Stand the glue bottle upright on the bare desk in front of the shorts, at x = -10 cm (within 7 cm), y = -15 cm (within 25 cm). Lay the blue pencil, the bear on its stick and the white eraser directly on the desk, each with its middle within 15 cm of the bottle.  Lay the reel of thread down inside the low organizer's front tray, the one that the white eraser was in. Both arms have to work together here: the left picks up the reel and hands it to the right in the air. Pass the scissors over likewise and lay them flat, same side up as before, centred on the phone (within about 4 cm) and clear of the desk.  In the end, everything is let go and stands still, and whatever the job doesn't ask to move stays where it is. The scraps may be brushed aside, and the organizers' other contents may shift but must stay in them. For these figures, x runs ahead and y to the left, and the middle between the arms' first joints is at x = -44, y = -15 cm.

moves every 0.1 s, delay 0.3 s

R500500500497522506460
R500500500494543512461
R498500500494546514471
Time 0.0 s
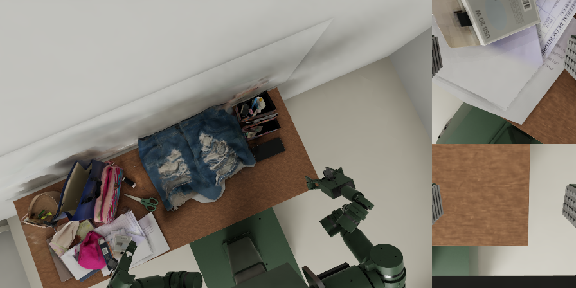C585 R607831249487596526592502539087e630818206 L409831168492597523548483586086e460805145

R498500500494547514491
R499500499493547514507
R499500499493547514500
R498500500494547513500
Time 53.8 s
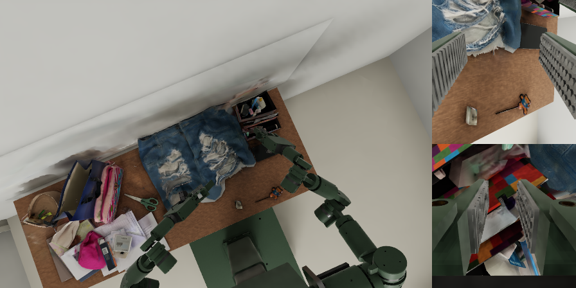C585 R546833300470581551407463504023e620808220 L492813237553568551566430527055e418803144

R498477524514497492500e486499496
R498481518511497493500e489499497
R498487512507498495500e492499498
R499493506504499497500e495499499
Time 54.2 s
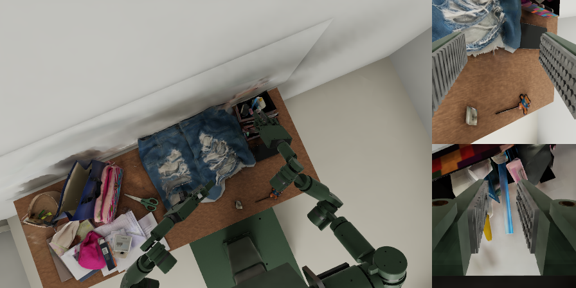C585 R545821314476568569403476490023e614808218 L492813237553568551566430527055e418803144

R500497502e499500499
hold
hold
hold
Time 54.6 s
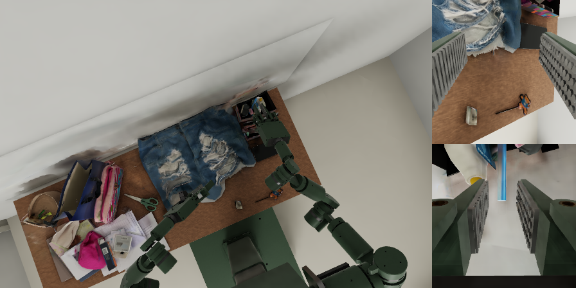C585 R544818318478564573403482486023e611807218 L492813237553568551566430527055e418803144

hold
R499504504
R498508507
R498509508
R498509508
R498508508
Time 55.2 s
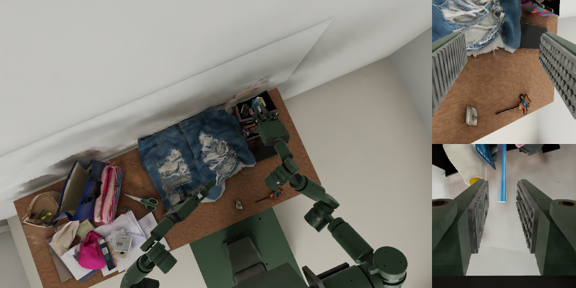C585 R544819319478564573403482486023e611807218 L492813237553568551566430527055e418803144

R498507507
R498506506
R498505506
R499502503500500500495
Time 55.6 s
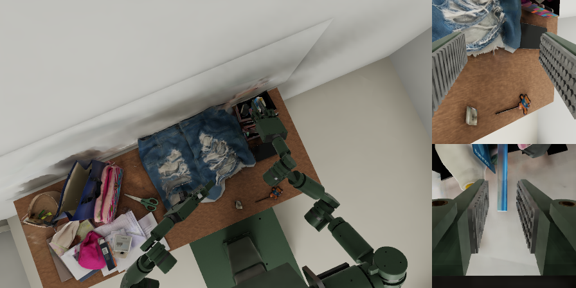C585 R543823323478564573403482486023e611807218 L492813237553568551566430527055e418803144

R500500501500500500495
R500500500500500500495
R501500500500500500491
R501500500500500500495
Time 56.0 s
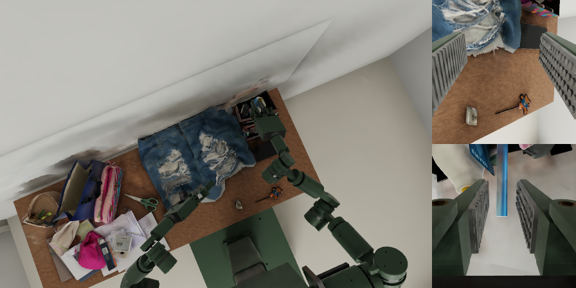C585 R542824324478564573403482486018e611807219 L492813237553568551566430527055e418803144

R500501500499500500493
R500501500499500500495
R500499500500500500495
R500500500500500500495
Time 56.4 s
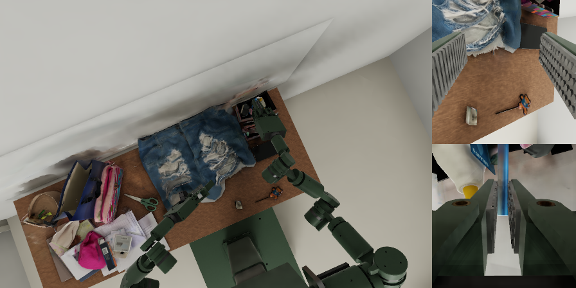C585 R542824324478565573403482486008e611807219 L492813237553568551566430527055e418803144

R500500500500500500495
R500500500500501500495
R501495502500501500505
R501489503
R501487504
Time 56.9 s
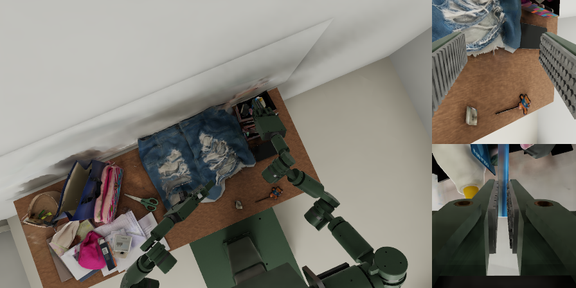C585 R543824324478565573403482487006e611806219 L492813237553568551566430527055e418803144

R501488504
R502488504
R502487504
R502487504
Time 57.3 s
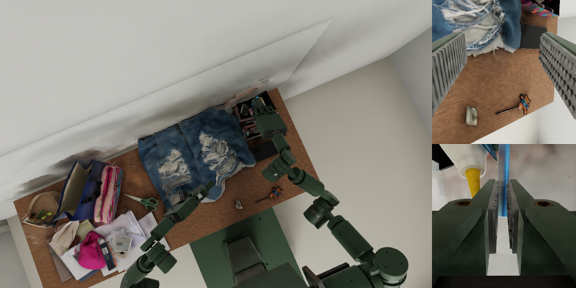C585 R543819326478565573402482487006e610804221 L492813237553568551566430527055e418803144

R502488504
R501488504
R501487504
R502488504
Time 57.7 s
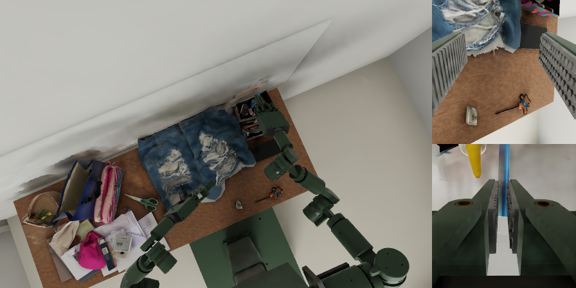C585 R544814327478565573403482487006e609802224 L492813237553568551566430527055e418803144

R502488505
R502488505
R502488504
R502487504
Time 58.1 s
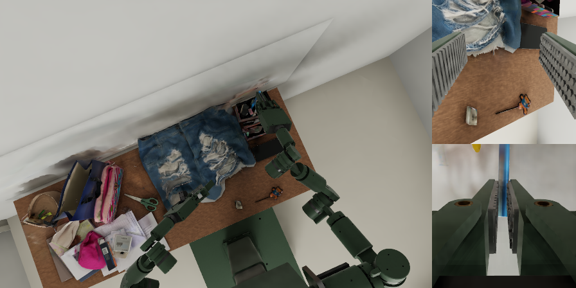C585 R544809329478565573403482487006e608799227 L492813237553568551566430527055e418803144

R502487504
R502488504
R502488504
R502488504
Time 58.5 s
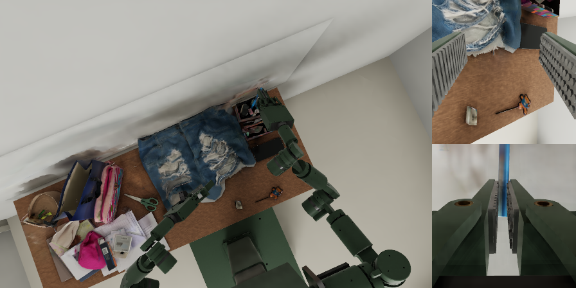C585 R545803331478565573403482487006e607796229 L492813237553568551566430527055e418803144

R502488504
R502488504
R502487504
R501487503
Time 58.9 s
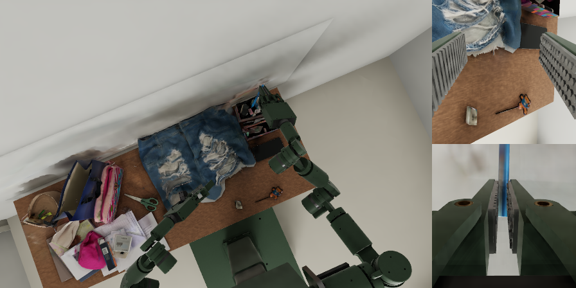C585 R546798332478565573403482487006e606792232 L492813237553568551566430527055e418803144

R501488503
R501487502
R501487501e492494501
R500487500e491494501
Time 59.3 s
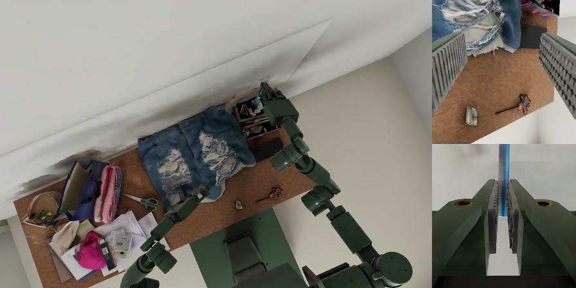C585 R547793334478565573403482487006e605789234 L492813237553568551566430527055e418803144

R499487499
R500487500
R500487501
R500487501
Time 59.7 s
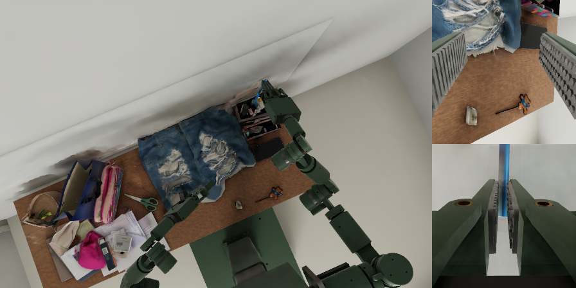C585 R547787334478565573403482487006e603786235 L492813237553568551566430527055e418803144

R500487500
R500493500
hold
hold
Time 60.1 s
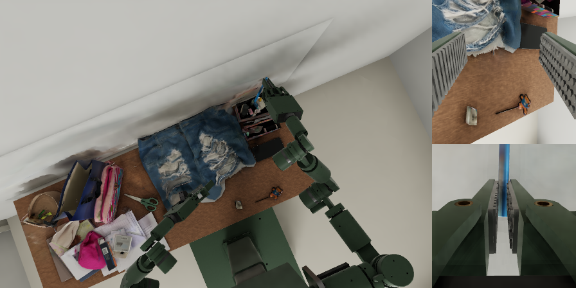C585 R547781334478565573403482487006e602782237 L492813237553568551566430527055e418803144

hold
R500503497499500501500e500502499
R499512490496502503500e501506497
R497524480492504505500e501510494
R496533471489506507500e501515491
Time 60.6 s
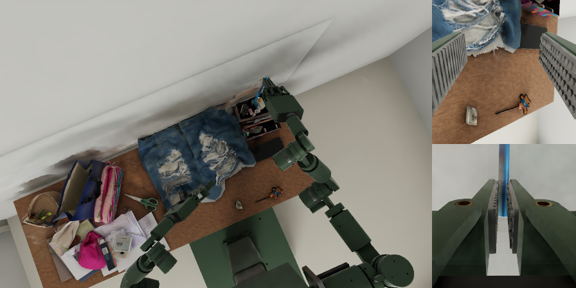C585 R547781333478565573403482487006e601783236 L492813237553568551566430527055e418803144

R497540463486508509500e501520487
R498546454484509510500e502523484
R499549447482511510500e503525481
R502550442481513509500e503525480
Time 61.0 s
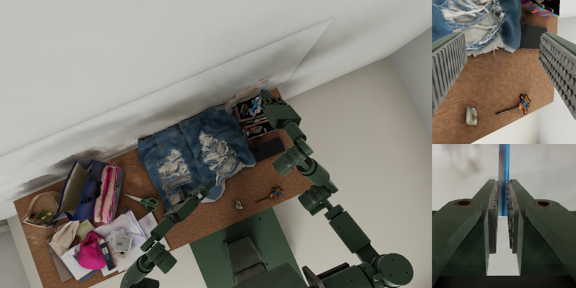C585 R546795321477574563405470500006e602788233 L492813237553568551566430527055e418803144

R504548437480514509500e504525478
R507545435479514507500e504524476
R509541435480514505500e504522476
R511535436481514505500e506522475
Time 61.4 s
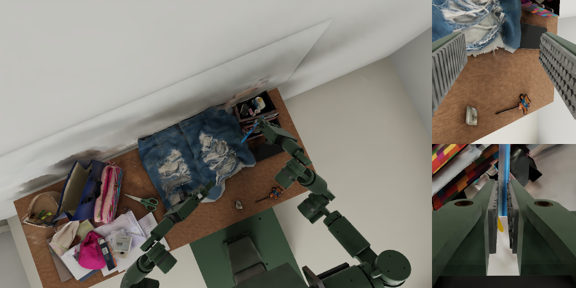C585 R546817295475586544413460530006e603799224 L492813237553568551566430527055e418803144

R513530439483514503500e506520476
R513525445485513501500e505516477
R513520453487511501500e504513480
R511515461489509500500e504511483
